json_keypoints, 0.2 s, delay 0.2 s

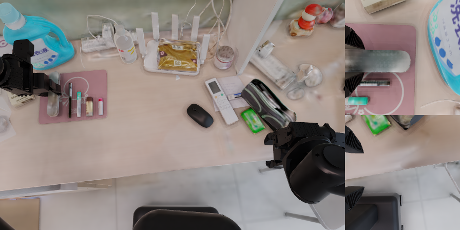R 286 -290 111, 0 0 -100, -100 5 0, 54. L 520 473 54, 17 2 -98, 12 -99 0, 36. Camera 167 11 849, 32 1 -95, 1 -100 -1
{"right": {"points": [286.5, -290.7, 231.3, 323.2, -292.1, 111.3, 249.8, -288.4, 111.3]}, "left": {"points": [498.7, 470.2, 172.1, 523.1, 444.5, 54.0, 516.1, 500.6, 53.9]}}

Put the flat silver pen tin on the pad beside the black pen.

{"right": {"points": [286.5, -290.8, 231.1, 323.3, -292.2, 111.0, 249.4, -288.5, 111.1]}, "left": {"points": [498.6, 469.8, 159.1, 522.2, 449.9, 41.0, 516.6, 494.8, 41.0]}}
